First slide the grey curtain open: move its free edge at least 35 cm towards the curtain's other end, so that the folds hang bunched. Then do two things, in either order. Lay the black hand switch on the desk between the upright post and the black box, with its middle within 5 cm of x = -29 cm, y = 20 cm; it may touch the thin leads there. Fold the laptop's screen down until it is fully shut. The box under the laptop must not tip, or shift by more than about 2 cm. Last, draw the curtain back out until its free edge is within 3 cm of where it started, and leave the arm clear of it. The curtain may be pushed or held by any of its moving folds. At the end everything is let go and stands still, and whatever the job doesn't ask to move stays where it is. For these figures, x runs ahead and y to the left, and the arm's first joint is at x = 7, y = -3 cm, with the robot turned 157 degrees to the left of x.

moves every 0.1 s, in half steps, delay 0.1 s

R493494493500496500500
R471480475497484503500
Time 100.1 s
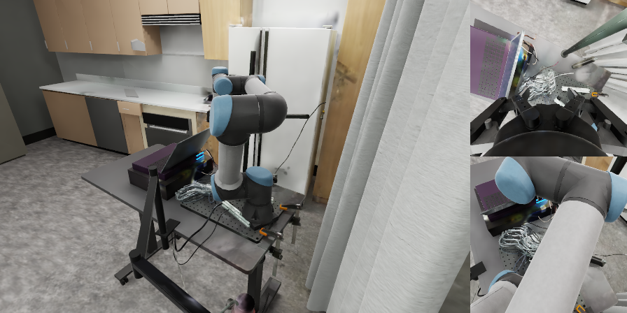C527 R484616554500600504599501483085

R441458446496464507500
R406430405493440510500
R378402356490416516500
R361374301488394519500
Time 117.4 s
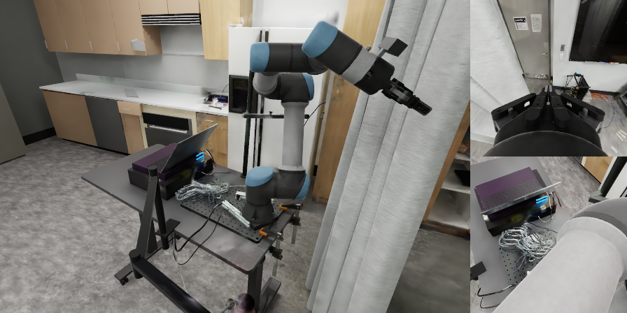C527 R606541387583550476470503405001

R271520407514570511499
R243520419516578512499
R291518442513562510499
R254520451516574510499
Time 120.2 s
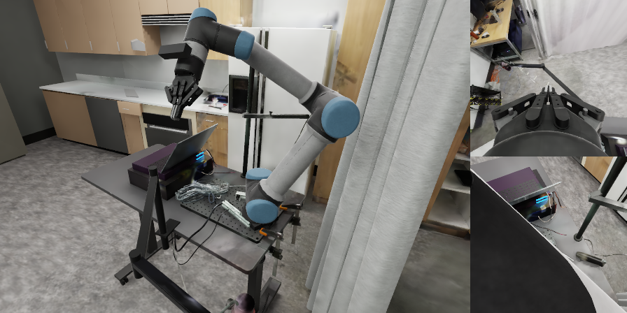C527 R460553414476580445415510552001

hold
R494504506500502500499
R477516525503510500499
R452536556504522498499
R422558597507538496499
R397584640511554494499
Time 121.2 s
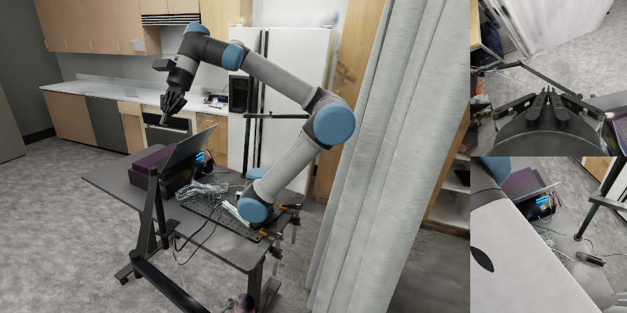C527 R445565436465584458434510574001

R441598684508560491499
R450614721510572490499
R471628748510582487499
R484606703508566488499
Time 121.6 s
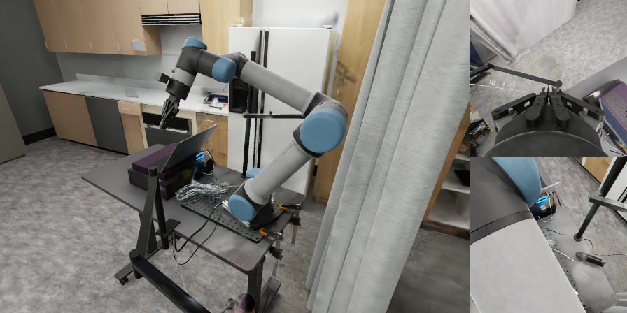C527 R437578460458587472458508590001

R506620729510576487499
R532632743508582486499
R533606694507566490499
R556616705507572487499
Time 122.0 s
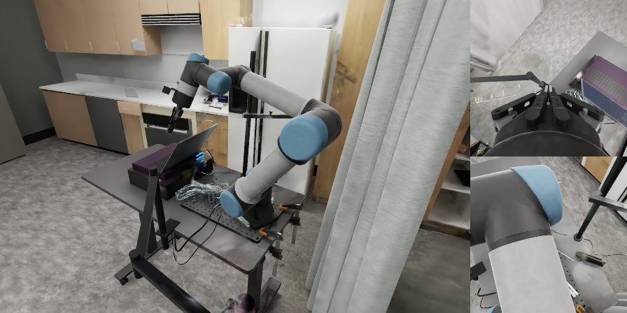C527 R436592488457590489489506599001

R579620705507576487499
R600628705505580486499
R583600659504562487499
R591596642503560489499
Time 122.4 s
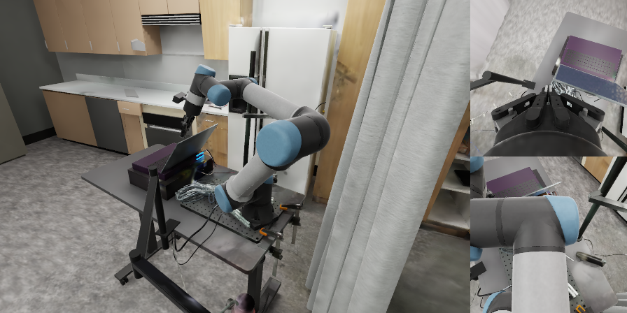C527 R444606512461592505520504598001

R589586621503554489499
R585578603503548491499
R570562580501538493499
R548542551501526496499
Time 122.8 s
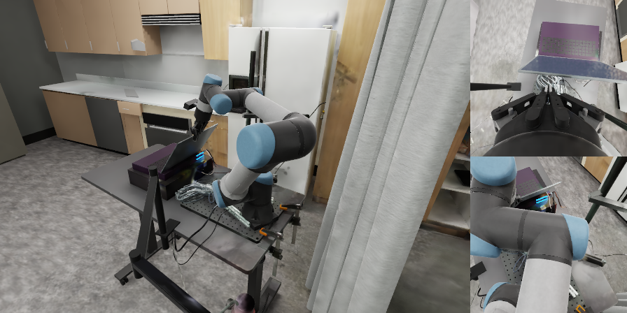C527 R455617528467594514542501591001

R529526530500516497499
R514514514501508499499
R507508507
R503504503
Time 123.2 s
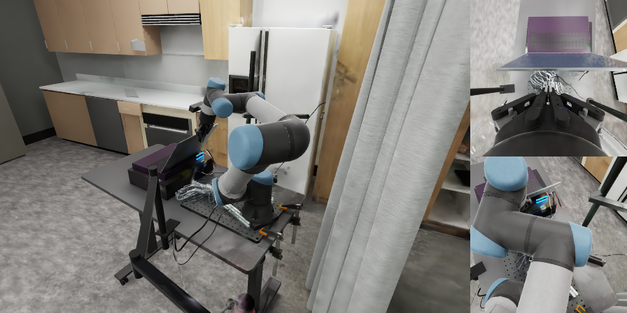C527 R459620533470594517550500587001

hold
hold
hold
hold
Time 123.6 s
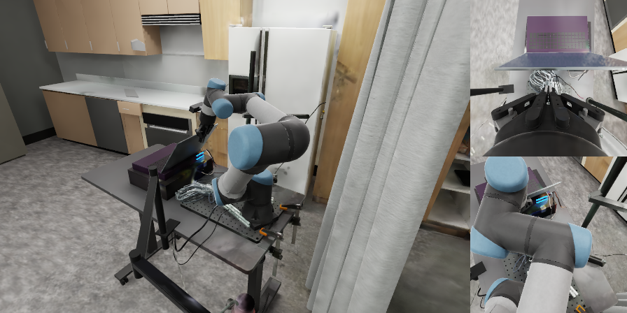C527 R459621533470594518550500586001

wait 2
R492498509
R485498519
R478496529
R473494535
R470494538
R468494539
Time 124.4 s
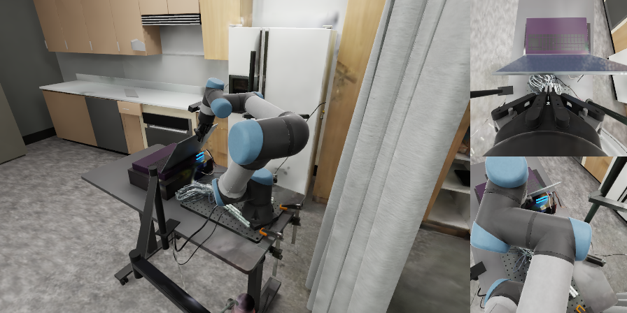C527 R457621536470594518550500586001

R468494539
R471494536
R468488533
R465484531
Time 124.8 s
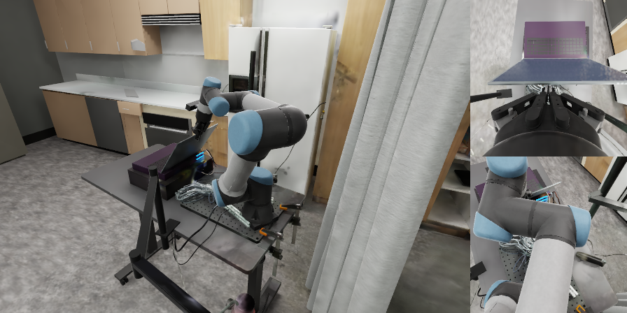C527 R454620540470594517550500586001

R463480528
R461478526
R460478525
R458478527
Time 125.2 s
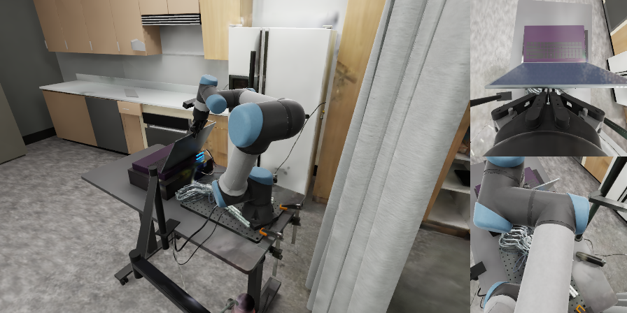C527 R450618543470594517550500586001

R458478527
R458478527
R458480527
R455480527
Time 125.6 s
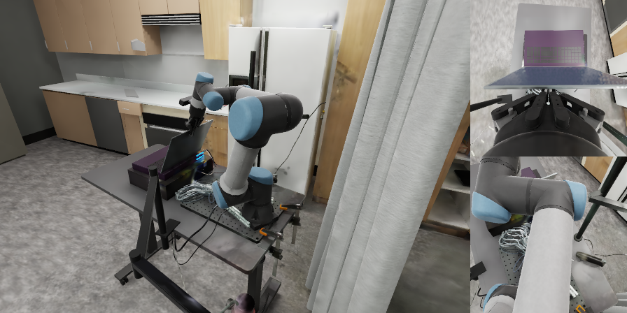C527 R445616546470594517550500586001

R455482527
R455484527
R455486527
R455486527
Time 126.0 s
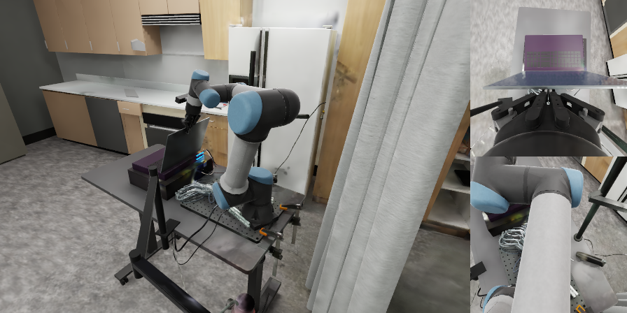C527 R441614549471594517550500586001

R454486528
R454486528
R454488528
R454490528
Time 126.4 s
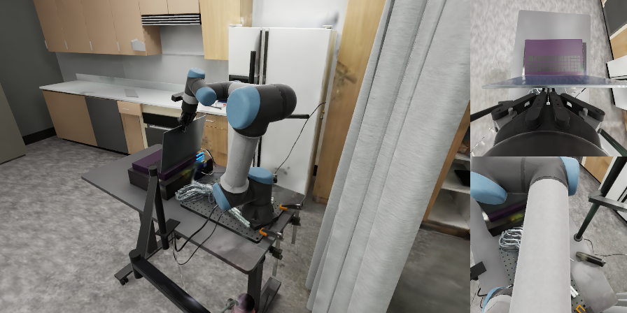C527 R436612552470594517550500586001

R454492528
R454494528
R454496528
R454496528
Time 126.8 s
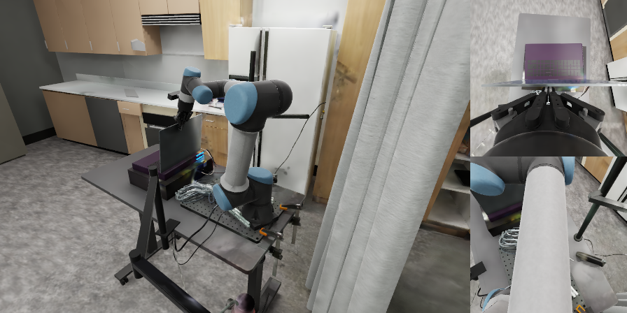C527 R430611555470594517550500586001

R454498528
R454498528
R454500528
R454502528
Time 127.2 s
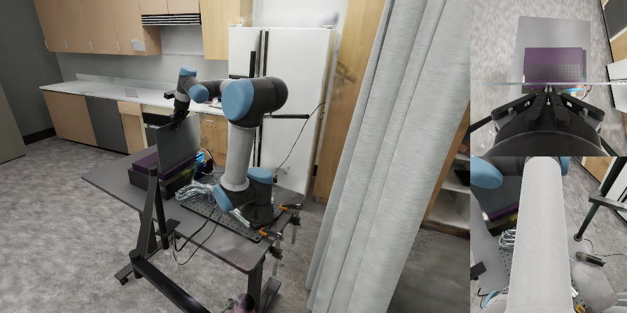C527 R425611558470594517550500587001

R454502528
R454504528
R454506528
R455506529
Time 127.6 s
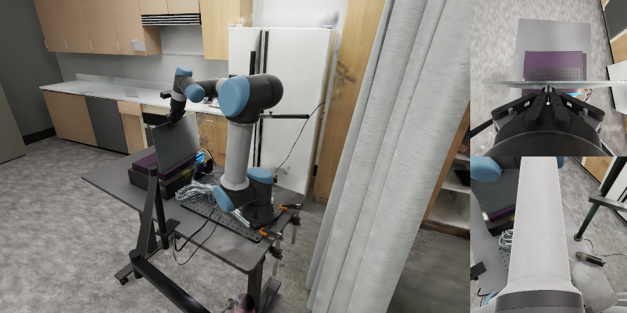C527 R420611561470594517550500587001

R455506529
R455506529
R455508529
R455510529
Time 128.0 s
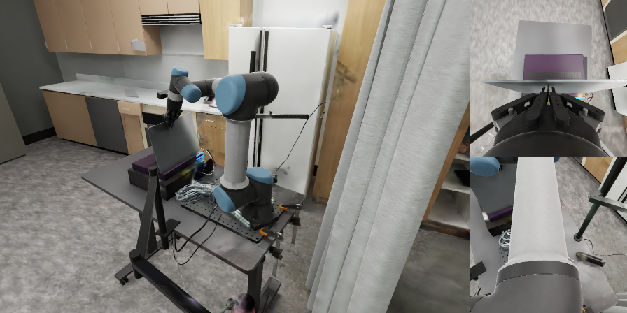C527 R415612564470594517550500587001

R455512529
R455512529
R455514529
R455514529
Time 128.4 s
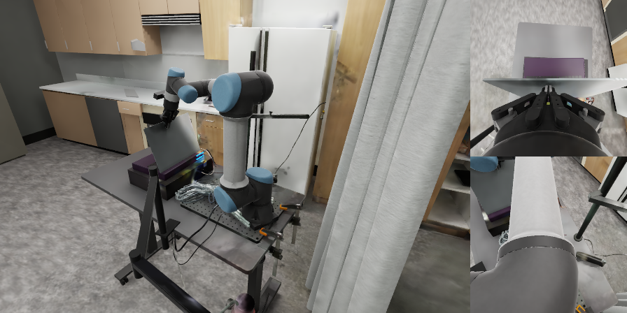C527 R410614566470594517550500587001

R455514529
R455514529
R457516528
R458520527
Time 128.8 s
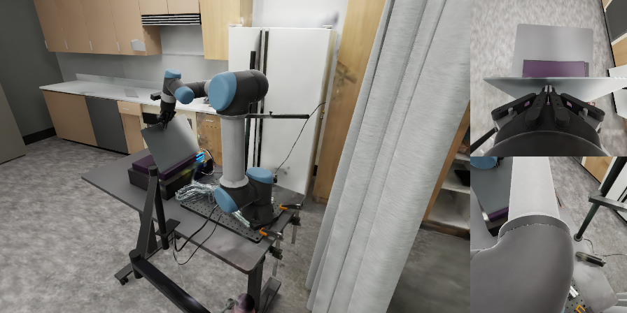C527 R405616569471594517550500587001

R458522527
R460524525
R460524525
R460524525
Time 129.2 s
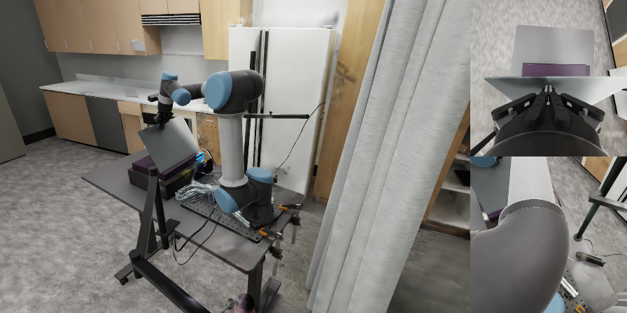C527 R401619572471594517550500587001

R460526525
R461526526
R462528525
R462530525
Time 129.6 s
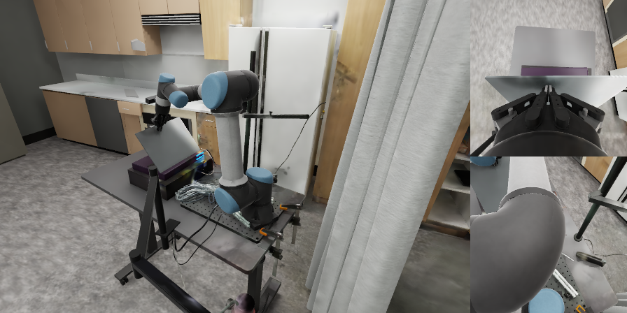C527 R397622575471594517550500587001

R464532524
R465534522
R465534522
R467536521
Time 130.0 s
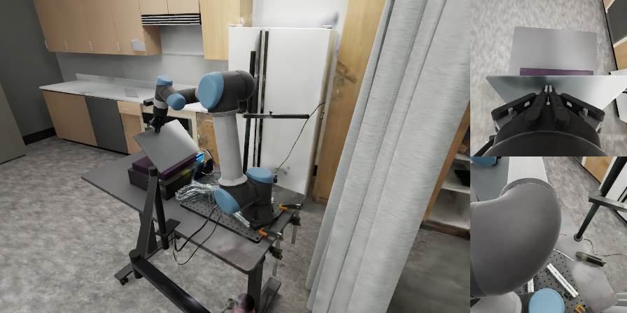C527 R393625577470594517550500587001

R467536521
R467536521
R468538519
R471540519
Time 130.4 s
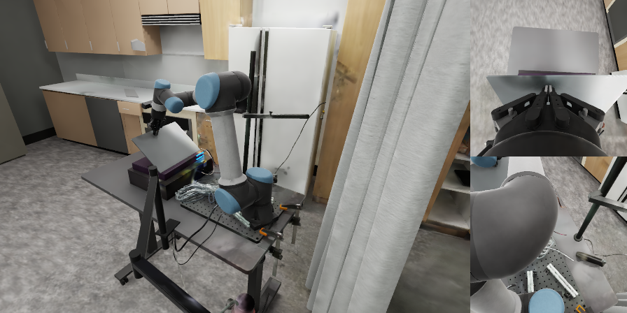C527 R389630579470594517550500587001

R472542518
R472544518
R474544516
R474544516
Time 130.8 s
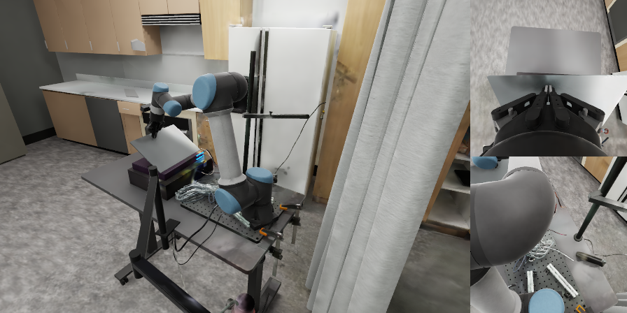C527 R386634581470594517550500587001

R474544516
R476544516
R480534512
R483534512
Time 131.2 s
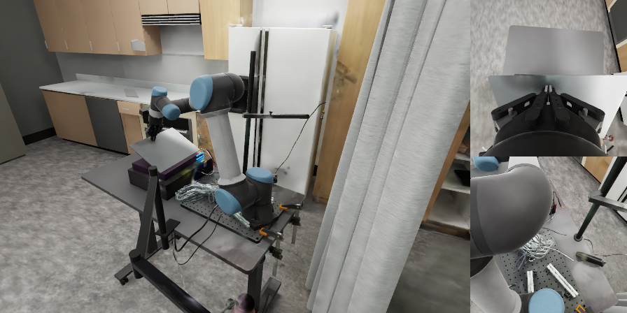C527 R383639583470594517550500587001

R485534510
R486534509
R487534507
R487532507
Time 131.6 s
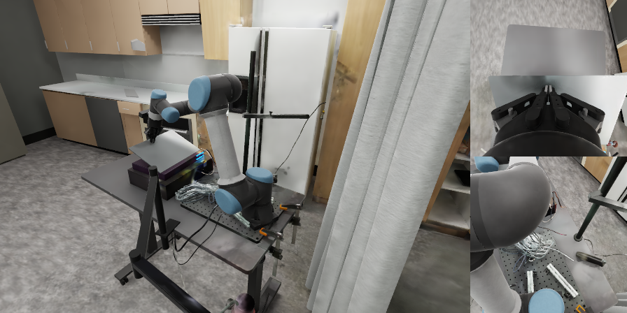C527 R382643584470594517550500587001

R489532506
R490530504
R493528504
R493528504
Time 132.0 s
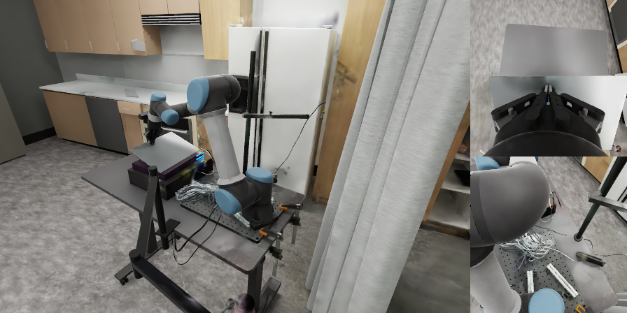C527 R380646584470594518550500587001

R494526503
R494524503
R494524503
R494522503
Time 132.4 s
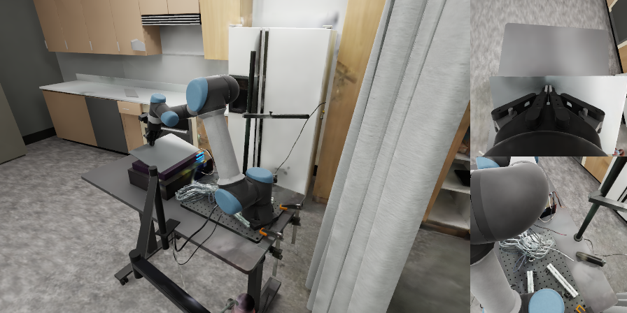C527 R380648585470594518550500587001

R496520502
R496520502
R496518502
R496518502
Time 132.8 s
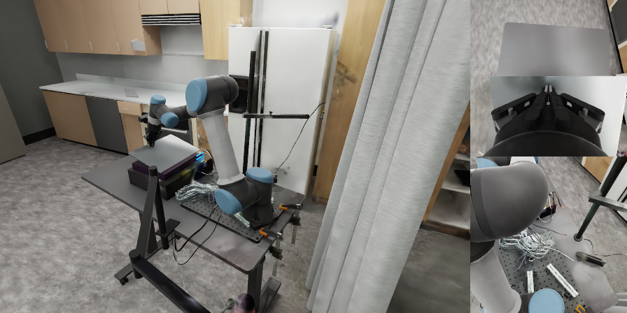C527 R379649585470594518550500587001

R496516502
R497516500
R497516500
R497516500
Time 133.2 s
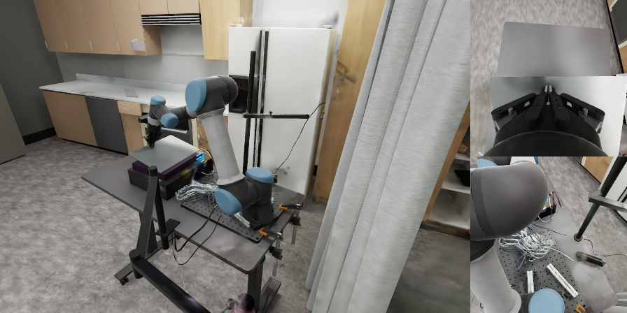C527 R379650585470594518550500586001

R496516502
R496516502
R496516502
R496516502
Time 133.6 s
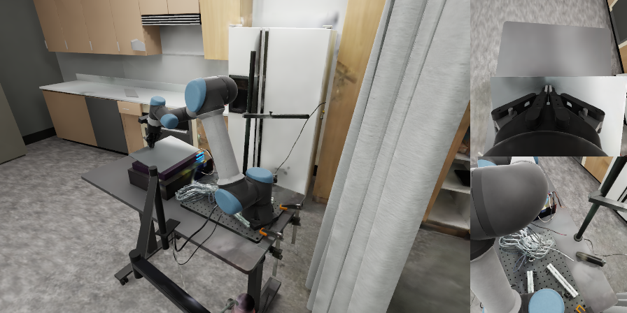C527 R379651585470594518550500586001

R497514500
R497512500
R497510500
R499510499
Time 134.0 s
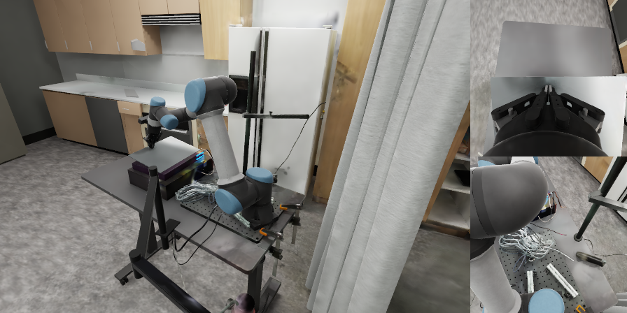C527 R379652586470594518550500586001

R499508499
R499508499
R499508499
R499508499
R499510499
R499512499
R499514499
R499516499
R499514499
R499516499
R499516499
R499518499
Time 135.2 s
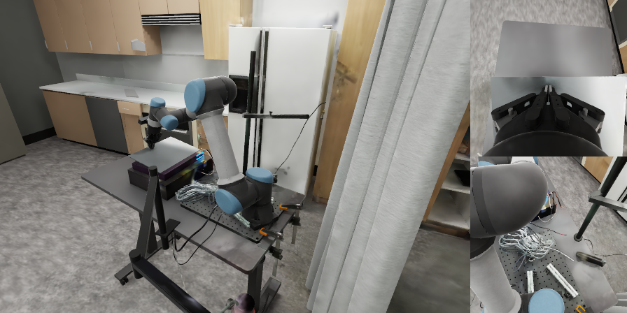C527 R378653586470594518550500586001

R499518499
R500516497
R500516497
R500516497
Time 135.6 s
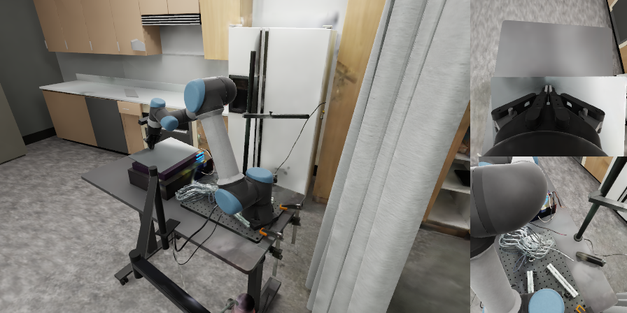C527 R378654586470594518550500586001

R500518497
R500520497
R500518497
R501518499
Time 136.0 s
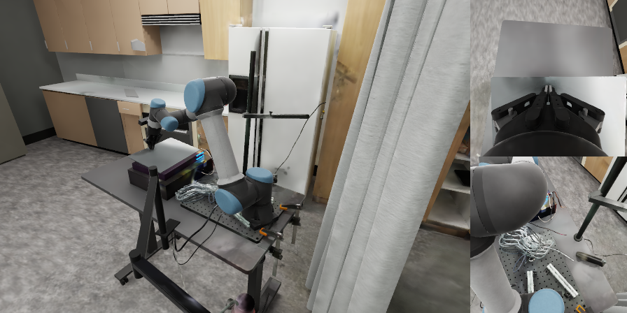C527 R378654586470594518550499586001

R501518499
R501520499
R501520499
R501520499
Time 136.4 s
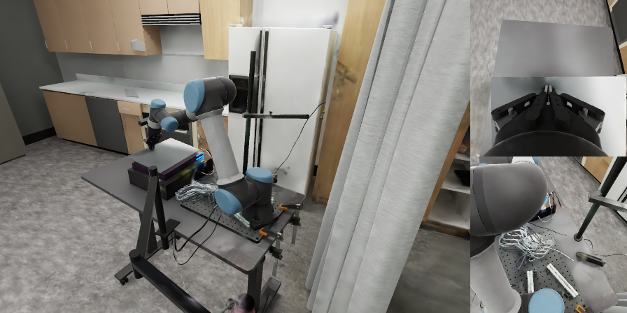C527 R378655586470593518550499586001

R503520497
R503520497
R503520497
R503520497
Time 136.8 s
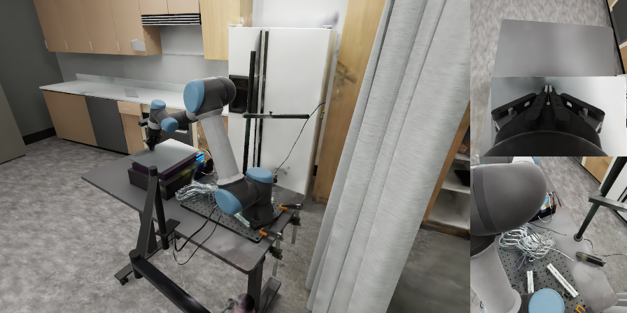C527 R378656586469593518550499586001

R503520497
R503520497
R503520497
R503520497
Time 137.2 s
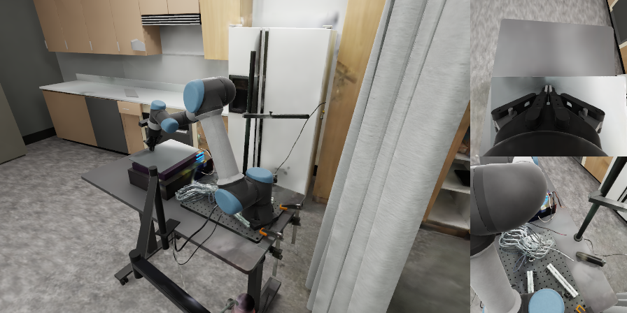C527 R378656586469593518550499586001

R501522499
R501520499
R501520499
R503520497
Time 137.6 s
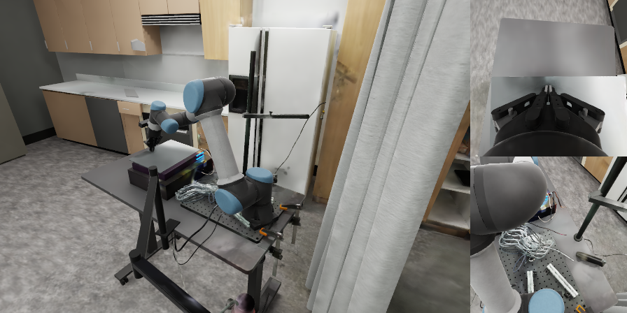C527 R378657586470593518550499586001

R503520497
R503520497
R503518497
R503520497
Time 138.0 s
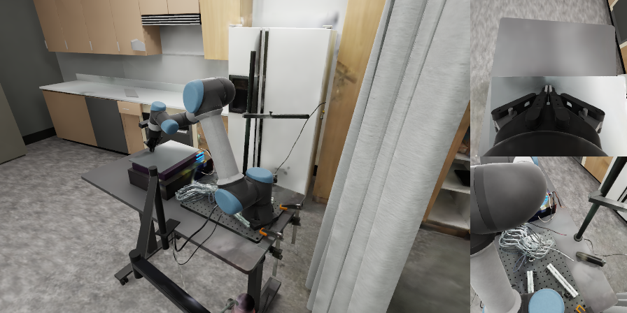C527 R378658586469593518550499586001

R503520497
R503522497
R503522497
R503520497
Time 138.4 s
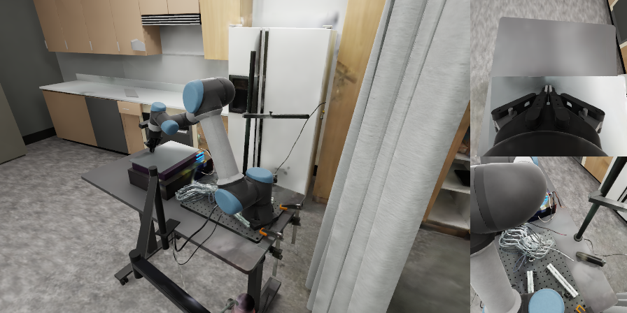C527 R378659586469593518550499586001

R503520497
R503520497
R503520497
R503522497
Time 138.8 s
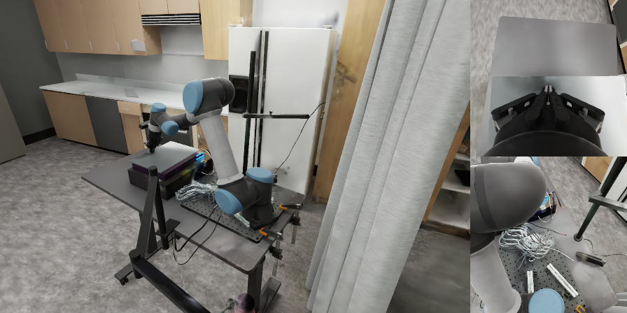C527 R378659586469593518550499586001

R500500500500500500499
hold
R501498499
hold
R526464484500500500540
R552428469500500500540
R577394454500500500540
R593370445500500500540
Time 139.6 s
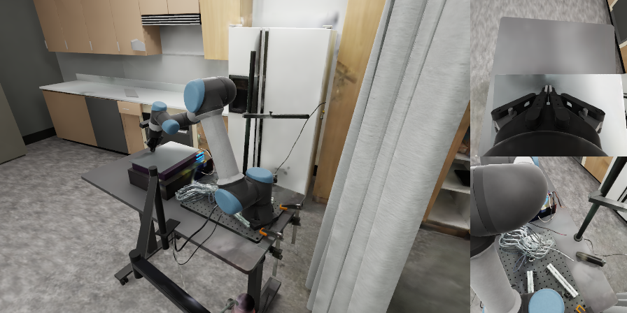C527 R381656584469593519550499586009

R602358439500500500540
R581390453500500500538
R582388451500500500529
R559420465500500500528
